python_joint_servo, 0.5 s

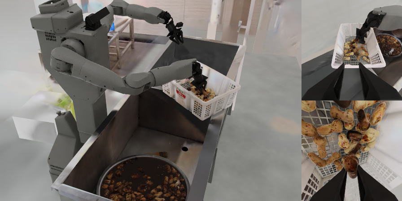R joints -73 4 77 50 28 1 68, 732 240 87, 29 23 -93, 54 76 36, 24. L joints 68 104 -66 -116 80 35 24, 511 447 313, 66 -43 -61, -55 -84 -1, 39. Camera 968 -1457 1149, -28 78 -56, 94 34 0
right.servo_j([-1.271, 0.062, 1.349, 0.876, 0.487, 0.009, 1.185])
right.gripper.move(0.024)
left.servo_j([1.185, 1.817, -1.152, -2.029, 1.404, 0.607, 0.426])
left.gripper.move(0.039)

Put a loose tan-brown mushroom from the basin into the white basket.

right.servo_j([-1.268, 0.090, 1.410, 0.818, 0.461, 0.009, 1.137])
right.gripper.move(0.022)
left.gripper.move(0.040)
